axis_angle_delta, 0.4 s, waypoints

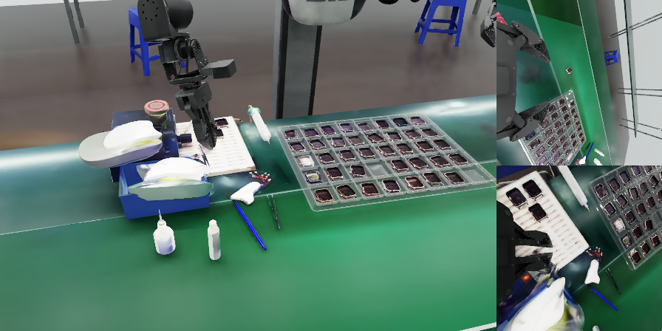R 262 -382 55, 19 23 -96, 83 -56 3, 11. L 267 459 247, 76 -28 -59, -36 -93 -2, 92. Camera 1150 -482 650, -78 18 -60, 22 98 0

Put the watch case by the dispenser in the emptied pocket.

right position: 1.9 -3.2 0.3; rotation: -0.09 0.22 -0.97 24.6; gripper: 1.2
